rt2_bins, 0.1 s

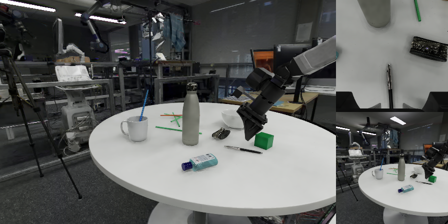R 431 45 64, 49 24 -84, 45 -89 1, 37. Camera 95 621 315, 81 -53 -26, -54 -84 -1

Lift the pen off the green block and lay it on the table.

0 129 128 126 128 128 128 128
